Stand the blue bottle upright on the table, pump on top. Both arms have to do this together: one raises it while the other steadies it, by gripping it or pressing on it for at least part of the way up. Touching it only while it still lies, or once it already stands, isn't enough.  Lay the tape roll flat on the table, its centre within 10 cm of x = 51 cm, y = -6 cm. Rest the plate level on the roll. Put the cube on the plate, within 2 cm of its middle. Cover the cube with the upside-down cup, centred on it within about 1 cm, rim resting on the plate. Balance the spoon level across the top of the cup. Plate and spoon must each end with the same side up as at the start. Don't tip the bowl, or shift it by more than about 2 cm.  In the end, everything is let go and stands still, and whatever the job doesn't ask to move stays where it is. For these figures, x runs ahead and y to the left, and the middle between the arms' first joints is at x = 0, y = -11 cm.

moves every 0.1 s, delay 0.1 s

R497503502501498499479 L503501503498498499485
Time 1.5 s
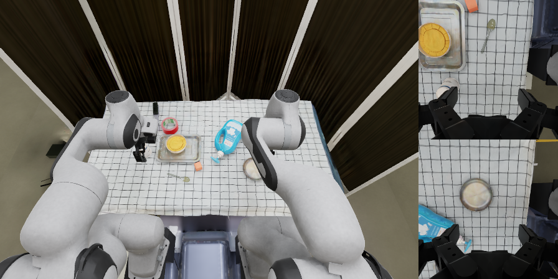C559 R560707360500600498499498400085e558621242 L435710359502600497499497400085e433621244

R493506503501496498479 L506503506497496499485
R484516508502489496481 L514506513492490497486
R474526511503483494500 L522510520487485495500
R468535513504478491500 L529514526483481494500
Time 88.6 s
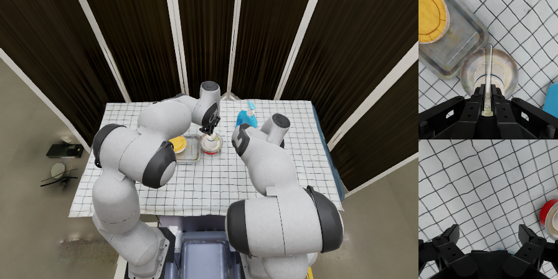C559 R554742371486599508412484544085e539616270 L503744406499600499573501569008e456625313

L503503501
L503502502501501499518
L503502502501501499518
L503502502501501499518
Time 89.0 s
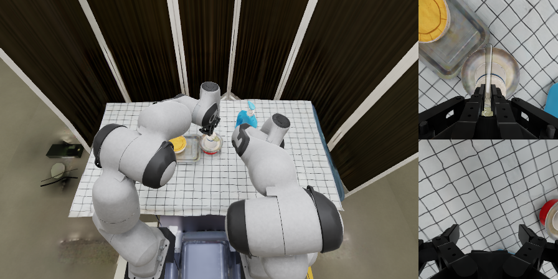C559 R554742371486599508412484544085e539616270 L503744406499600499573501568013e457625313

L503502502501501499509
L502502502
L501502501
hold
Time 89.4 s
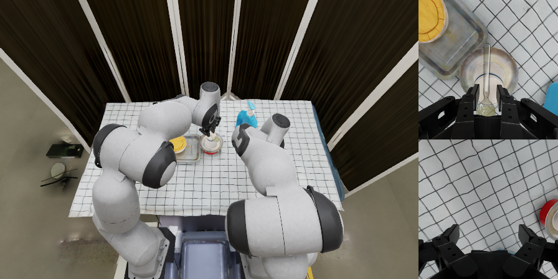C559 R554742371486599508412484544085e539616270 L503744406500600500573500568026e457625313

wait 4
L500499501
L500497501
L499491501
L497485501
L489473501
L480462501
L465451499499499501540
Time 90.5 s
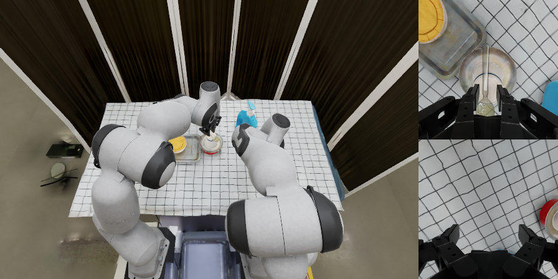C559 R554742371486599508412484544085e539616270 L503742407501600501574499568026e455624312

L453445497499499502540
L448447496499500502540
L448452494500500503540
L457465492500501503535
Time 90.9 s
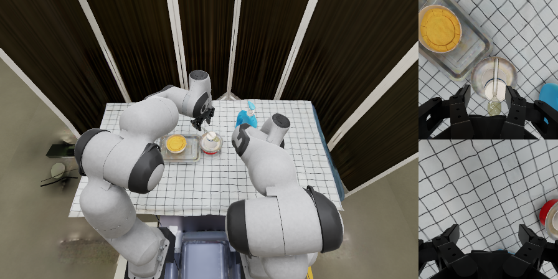C559 R554742371486599508412484544085e539616270 L494728408503600500573498569056e449620306

L466476491500501504523
L477487492499501504512
L484494493499501505500
L488497495499501505500
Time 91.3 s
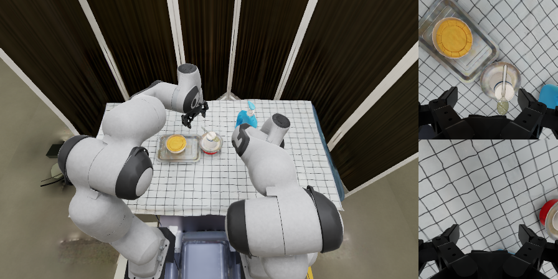C559 R554742371486599508412484544085e539616270 L487721407504600500573497569085e444618301

L488498496500501505500
L489497496500501505500
L489497497500501505500
L491496497500500504500
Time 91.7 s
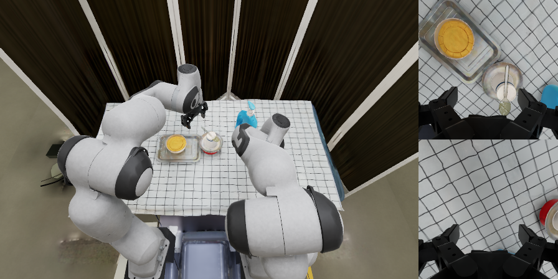C559 R554742371486599508412484544085e539616270 L486722407502600500573498568085e444618301

L493496497
L496496498
L498498499
hold
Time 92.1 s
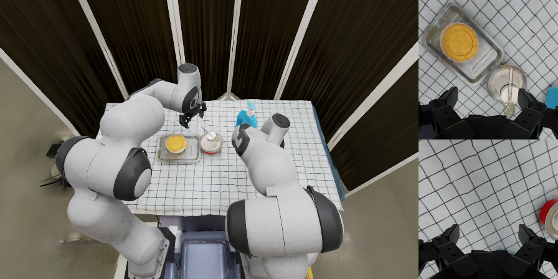C559 R554742371486599508412484544085e539616270 L483721406500600500574500567085e444617301

hold
L501501499
hold
hold
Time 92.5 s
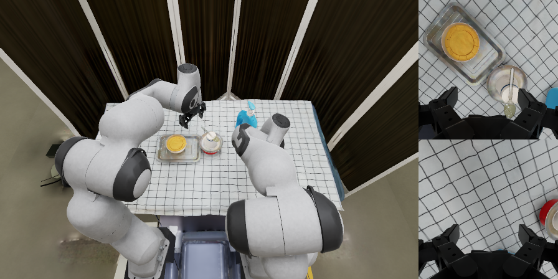C559 R554742371486599508412484544085e539616270 L483721406500600500573501568085e443617300

hold
hold
hold
hold
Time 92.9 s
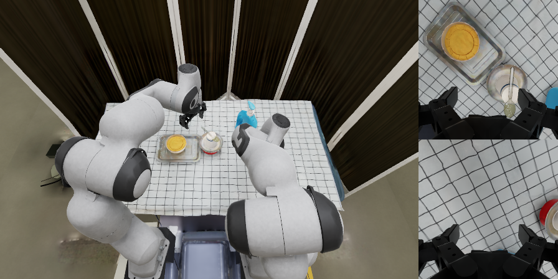C559 R554742371486599508412484544085e539616270 L484721405500600500573501568085e443617300

hold
hold
hold
hold
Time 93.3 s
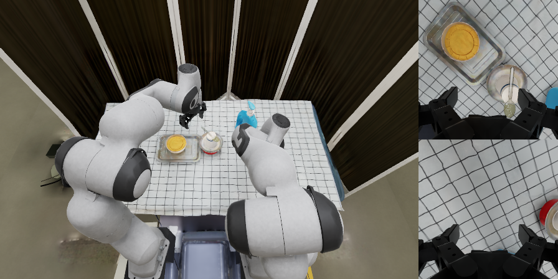C559 R554742371486599508412484544085e539616270 L483721405500600500573501568085e443617300

hold
hold
hold
hold
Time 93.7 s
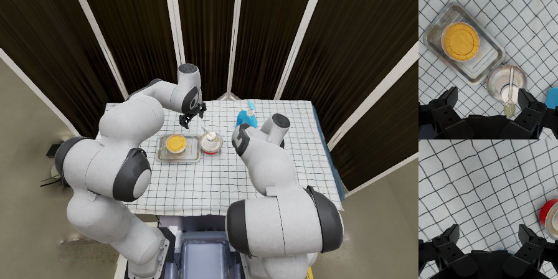C559 R554742371486599508412484544085e539616270 L483721405500600500573501568085e443617300

done
